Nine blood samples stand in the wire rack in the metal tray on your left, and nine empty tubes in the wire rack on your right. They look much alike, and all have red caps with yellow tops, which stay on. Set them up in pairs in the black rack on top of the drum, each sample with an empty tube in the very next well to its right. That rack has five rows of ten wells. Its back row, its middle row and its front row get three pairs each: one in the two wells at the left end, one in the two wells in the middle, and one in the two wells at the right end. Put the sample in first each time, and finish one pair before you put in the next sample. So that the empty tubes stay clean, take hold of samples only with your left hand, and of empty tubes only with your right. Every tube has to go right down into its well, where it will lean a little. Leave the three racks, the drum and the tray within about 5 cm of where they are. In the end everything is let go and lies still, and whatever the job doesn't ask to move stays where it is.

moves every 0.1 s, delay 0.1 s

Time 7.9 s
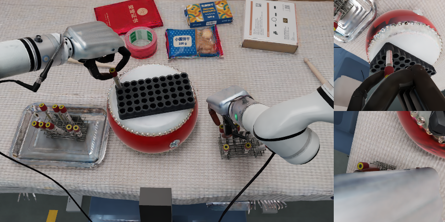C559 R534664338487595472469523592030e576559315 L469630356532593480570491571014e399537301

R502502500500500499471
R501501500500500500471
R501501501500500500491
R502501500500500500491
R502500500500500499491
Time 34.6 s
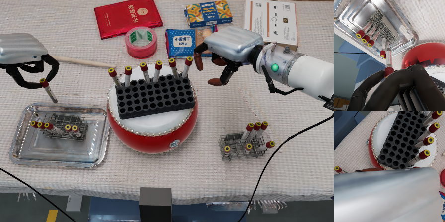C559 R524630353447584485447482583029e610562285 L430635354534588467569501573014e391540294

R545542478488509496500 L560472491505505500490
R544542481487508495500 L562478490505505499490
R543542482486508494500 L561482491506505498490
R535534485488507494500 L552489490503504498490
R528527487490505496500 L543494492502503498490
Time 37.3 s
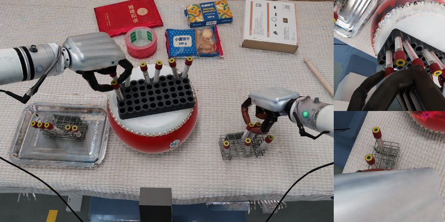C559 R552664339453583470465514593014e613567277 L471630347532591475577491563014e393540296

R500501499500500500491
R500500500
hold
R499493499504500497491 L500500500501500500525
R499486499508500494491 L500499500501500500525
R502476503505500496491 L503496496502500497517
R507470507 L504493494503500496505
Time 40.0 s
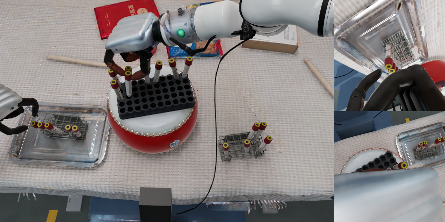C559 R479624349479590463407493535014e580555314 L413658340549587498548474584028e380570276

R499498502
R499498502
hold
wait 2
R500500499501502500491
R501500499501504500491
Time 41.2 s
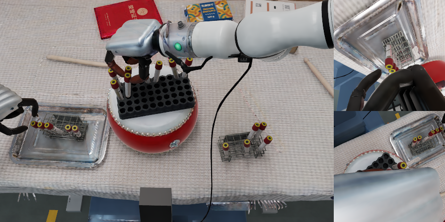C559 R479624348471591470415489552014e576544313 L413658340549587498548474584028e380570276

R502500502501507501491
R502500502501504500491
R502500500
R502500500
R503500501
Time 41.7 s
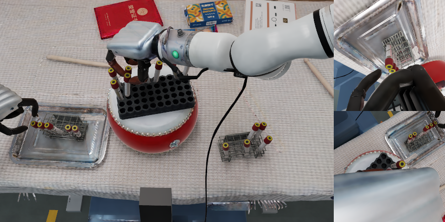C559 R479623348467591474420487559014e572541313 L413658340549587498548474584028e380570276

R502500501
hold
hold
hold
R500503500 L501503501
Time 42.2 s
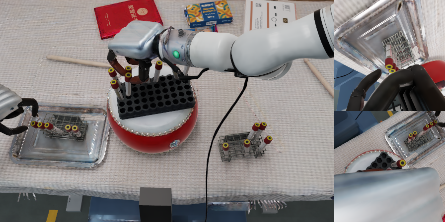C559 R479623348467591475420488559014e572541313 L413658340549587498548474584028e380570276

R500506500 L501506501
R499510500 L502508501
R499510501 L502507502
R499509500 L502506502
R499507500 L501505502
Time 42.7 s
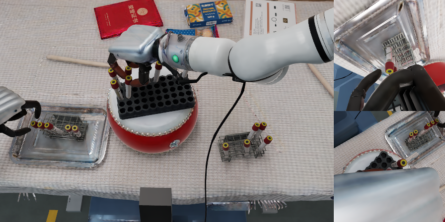C559 R479627348467591475420488559014e572544314 L413661340549587498548474584029e380573276

R499507500 L501505502
R500507501 L501506502
R500507500 L501505502
R500505500 L501503501
R499503500 L501501501
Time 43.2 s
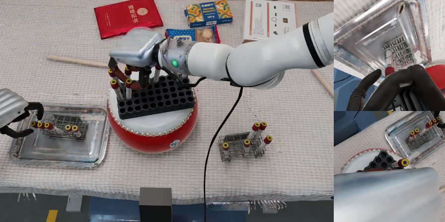C559 R478629348467591475420488559014e571546315 L414663341549587498548474584029e381576276

L500501501499500500468
L500501501499499500468
L500500501500499500489
L499500501500500500489
L499500501500500500489
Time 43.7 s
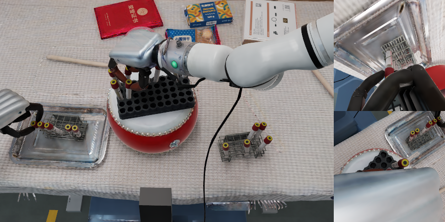C559 R478630348467591475420488559014e571547315 L414664341549587498548475584015e381576277

hold
hold
hold
hold
R500500500501500500526 L499493500499500502490
R500500500501500500526 L499485500498500503490
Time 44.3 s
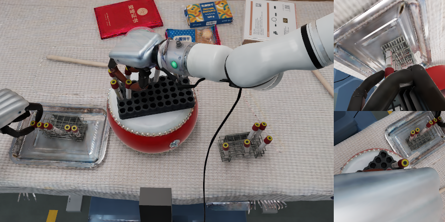C559 R478630349467591475420487559014e571547315 L414664341549587498548475584015e381574277

R503495501500502501517 L496474500
R506491504501505503505 L493468499
R520487508501511506500 L497459502503500501490
R531485507501515508500 L504452505504501501490
R547496504499519507500 L525451504503502500490
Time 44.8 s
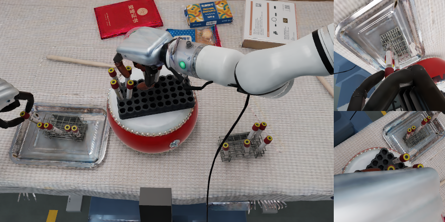C559 R483627349460589479427483566029e576547313 L414649341546589498549476584015e379560276

R557507499496520505500 L542454503502504499490
R564520495493519502500 L559461498498506497490
R564524493492518500500 L562468497497506498490
R562528491490517498500 L567474495496506498490
R561529491490516498500 L568477495495506498490
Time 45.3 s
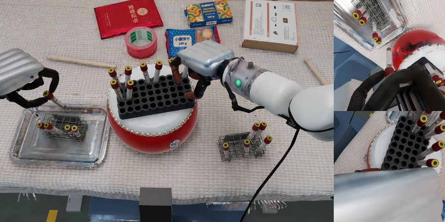C559 R512634347450585485453488587029e591551306 L438630341548588494555476580015e383542278

R561531491489515497500 L570481496494507499490
R561533490488515496500 L571483498494508500490
R558531491489514495500 L571489504495507502490
R557531490489514495500 L571493510496507503490
R547526492490512496500 L558499517496505504490
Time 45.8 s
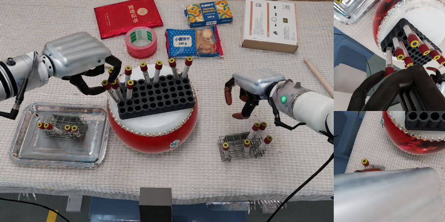C559 R541650343451585481477508597029e600551297 L472623342543588482564484575015e391537290

R539521493491510497500 L543502524499504507490
R525513496495506498500 L524504522500502506490
R518509497497504498500 L515503515500502503490
R507503499 L505503508
R503501500 L501501503
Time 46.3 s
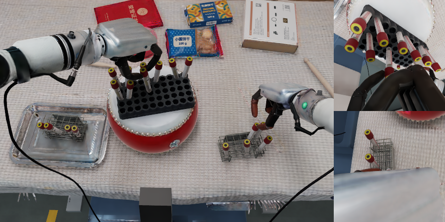C559 R556658340452585478490520597029e602550295 L487624351535591478570491571015e405535305

hold
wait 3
L500500501500497500490
L500500501500495501490
L501499499499491500490
L500499500498488500490
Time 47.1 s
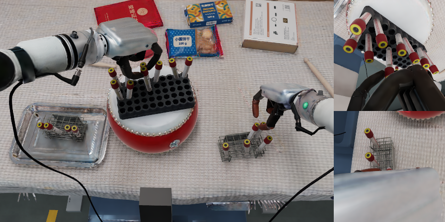C559 R556658340452585478490520597029e602550295 L488624352536591480564491576015e409534307

L500500500498490500490
L500500500499493500490
L499501500500497501490
L499501500
hold
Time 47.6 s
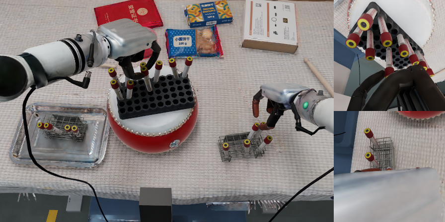C559 R556658340452585478490520598029e602550295 L488624351538591482557493582015e414532309

hold
hold
hold
hold
hold
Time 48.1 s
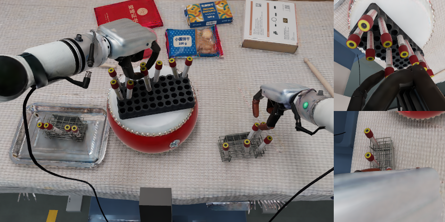C559 R556658340452585478490520598029e602550295 L487624352537591482557493582015e414533309

R500503499 L501503499
R500506499 L502506499
R499509497 L502509499
R499508497 L501509501
R499507498 L500508502
R499506499 L500506501
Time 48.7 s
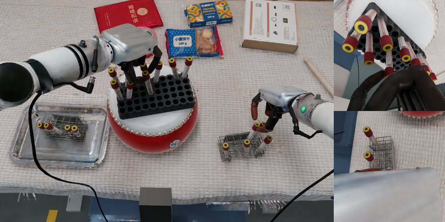C559 R556661340452585478490520598029e603553295 L488627351537591482557493582015e415535311

R499506498 L500506501
R499507498 L500506501
R500507498 L500506501
R499504499 L500504501
R500503499 L499503501
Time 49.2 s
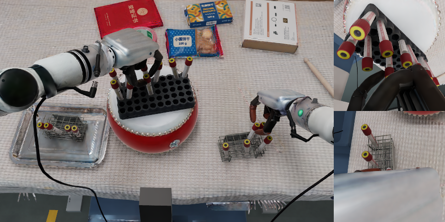C559 R555663339452585478490520598029e603555296 L489630351537591482557493582015e415538312

R500502500500500500468
R500502499499500500468
R500501499499500500491
R500501499500500500491
R500501499500500500491
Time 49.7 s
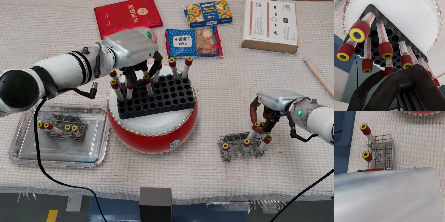C559 R555663339452585478490520597014e602556296 L488631351537591482557493582015e415539312

hold
hold
hold
R499495499504500497491 L500499500499499500524
R499488498508500494491 L500499500499499500524
R500479502506500496491 L502493499500500498516
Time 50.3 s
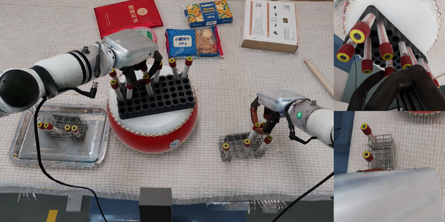C559 R555662338455587481490517598014e602555296 L488631351537591482556494583021e414539312

R503473506 L504486497500500496506
R504466510501499501491 L493479496501500493500
R500462510500498502491 L482475496501500490500
R487456512500494502491 L458486496501498491500
R474451514500490503491 L443497495501497493500
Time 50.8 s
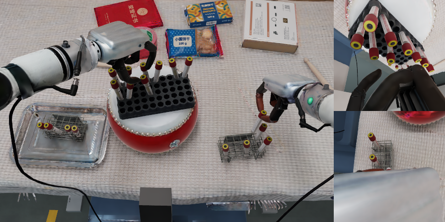C559 R554646341455587480487515598014e599540293 L482621350550585483555484582028e403538303

R461452515501487503491 L433513493501495496500
R455457515502487502491 L431521494503495499500
R447464513504486501491 L434530492502495500500
R445468513506486501491 L436535491503495501500
R441475511506485501491 L441540489503495502500
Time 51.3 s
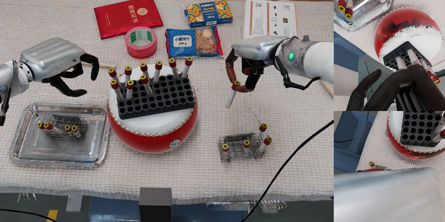C559 R534627347457587474467512594014e590525292 L453630346555583489548480585028e385545286

R439480511507484501491 L443541489503495503500
R439489508507484501491 L446541490502495502500
R442496508508485501491 L448541490503495503500
R451502506507487501491 L457535492503496503500
R460504506506490501491 L466529493502497502500
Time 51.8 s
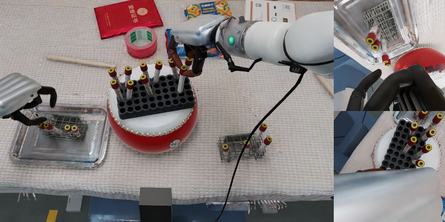C559 R506622351464589474443501582014e578526302 L426650341551586497542478588028e380559278

R474503504504494501491 L478518497
R482501502502495501491 L486512498501499501500
R492499502 L494504500
R496498501 L498501500
R499498501
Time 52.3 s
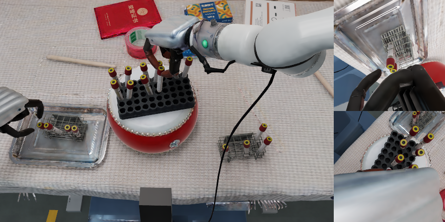C559 R496623352465590474436497577014e574531308 L417658339549587500541477588028e379567276

R499498502
R499498501
R499498501
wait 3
R499502501502501500491 L501502502
R499505501503501500491 L501505502
R499510498 L502508502
R500511499 L502509502
R501511499 L502508501
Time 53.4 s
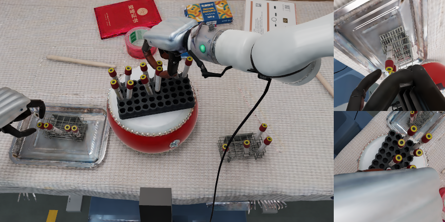C559 R495625353464591477436494577014e573533309 L417660339550587500541476588028e379569276

R501508500 L501506501
R501508500 L500506501
R500508500 L500506501
R501508499 L501506501
R501505500 L501505501
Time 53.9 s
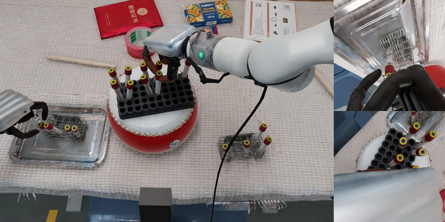C559 R495628353464591477436494577014e573537311 L418662340550587500541476588028e380572276

R501504500 L501503501
R501503500 L500502500500500499468
R501502499 L500501500500500499468
L500501499500500500489
L500501499500500501489
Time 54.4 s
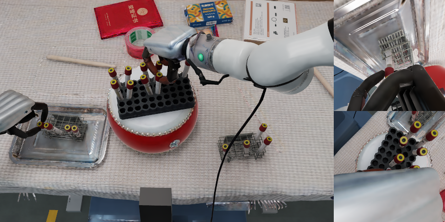C559 R495629353464591477436494577014e573537311 L418663340551586500540476588015e380573277

L500501499500500501489
hold
hold
R500500500500500500526 L499493499499500501490
R500500500500500500526 L498486499498500502490
R501495500501500501517 L496474501500500502490
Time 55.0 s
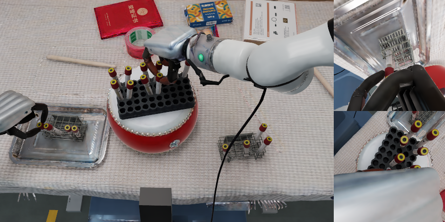C559 R495629353465591477436495577021e573538311 L418662340550587499541478589015e380570276

R502491500502499503505 L495468501
R508485502504499506500 L499458504502500501490
R515483502505499507500 L504451507503501501490
R528493499503499506500 L523445509502504500490
R537503496501498505500 L539445508500505500490
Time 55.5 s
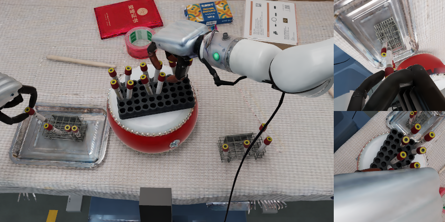C559 R499625352458589480436486575029e583540307 L419643341548588500542477588015e380553276

R547516492499499503500 L555452504498507498490
R551521492499499502500 L561460500495508497490
R553526490497500500500 L566469498494509497490
R552528490496500498500 L569473498494510497490
R551529489495499497500 L571480497494510498490
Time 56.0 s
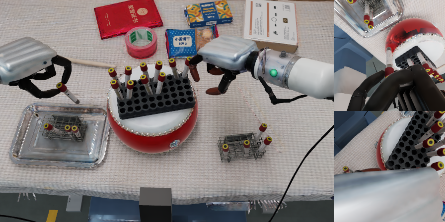C559 R522633348452585476436486576029e605551292 L447623342551585488551481584015e387534281

R552531490496498496500 L572484499495509499490
R554534488495498495500 L575491500496509499490
R554535486494497493500 L577496501496509499490
R543527490495498496500 L575502507498507502490
R540526491495498496500 L572506514501506504490
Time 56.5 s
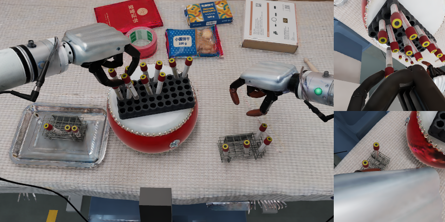C559 R547648343456583466436498577029e608552287 L482619344548584475563487577015e399533297

R531522491495499498500 L557509520503505505490
R524518493496499498500 L543511524505504506490
R515512496 L526509521504502505490
R510508497498499499500 L516505514502502504490
R503503498 L506503507
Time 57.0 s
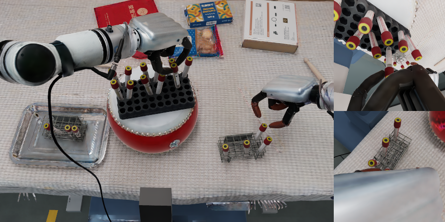C559 R561658340459582459436506576029e607555289 L504623354538590477569489572015e421535313

L502501502
hold
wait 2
R500503500 L501503499
R499506499 L501506499
R499508499 L501509499
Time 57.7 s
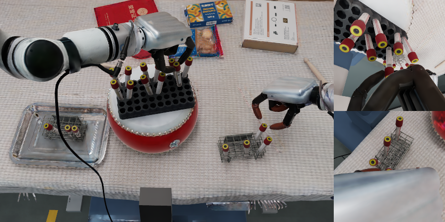C559 R561659339460582459435506576029e607556290 L505624355537590477569490571015e422535314

R500508499 L500509501
R500507500 L500508501
R500505500 L500506501
R500504500 L501506501
R500505500 L501506501
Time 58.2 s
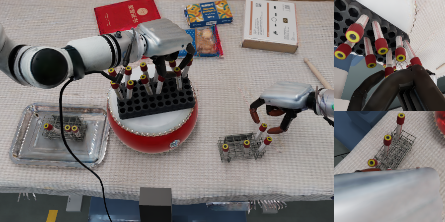C559 R560662338460582458435507576029e607559290 L505628355537590477569490571015e423538315

R500506500 L500507501
R500504500 L500504501
L500502501
R500500501501501500468
R500500501501501500468
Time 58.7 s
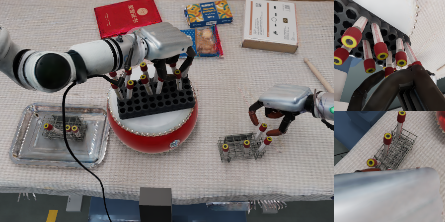C559 R560664338460582459435507576022e607560290 L505630355537590477569490571015e424540316

R501500501500501501490
R500500501500500500490
R500500500500500500490
hold
hold
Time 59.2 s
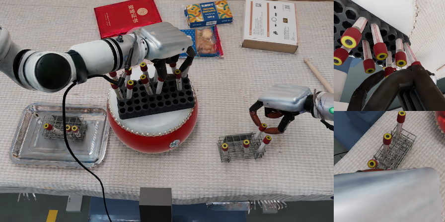C559 R560664338459582459436506576014e608560289 L505630355537590477569490571015e424540316

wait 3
R500496499504500497490 L500500500500500500524
R499492498508500494490 L500500500500500500524
R500484500505501497490 L499493499501498499516
R503479503 L499487498502497497506
R503476506 L487479496504495495500
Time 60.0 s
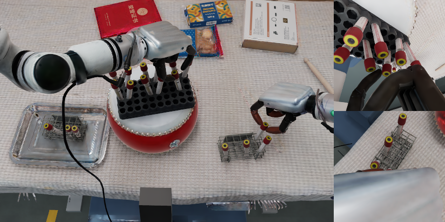C559 R560660338463586465436504577014e609556285 L505628355538590479568488572028e422540315

R501475505 L475474494505493493500
R498472505 L455480492505493493500
R495468506 L441488490505494494500
R483465510502499499490 L431501489504495497500
R474464513503498499490 L431508489503496498500
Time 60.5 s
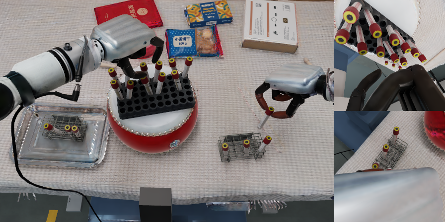C559 R559646341463586465436504577014e607544285 L487620351549587490559475576028e406540307

R463466515503498500490 L433518489502497499500
R461469516503498499490 L433524491
R458473515503498500490 L437531490502499502500
R457475516503498500490 L439536490502500503500
R455479514502499500490 L444540488501501502500
